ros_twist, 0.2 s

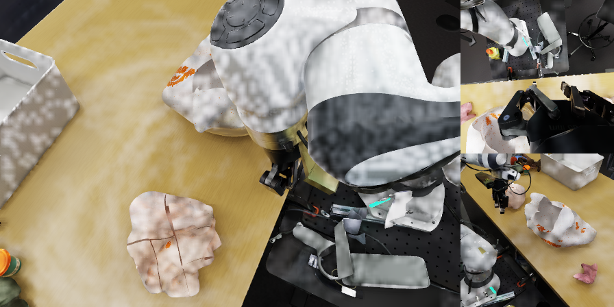R 228 187 166, -29 -16 -95, 7 98 -18, 67. Camera 240 437 658, 20 -40 -89, -89 -46 1

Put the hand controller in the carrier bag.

twist: {linear: {x: -0.045, y: 0.089, z: -0.039}, angular: {x: -0.01, y: 0.05, z: -0.02}}
gripper: {position: 0.067}
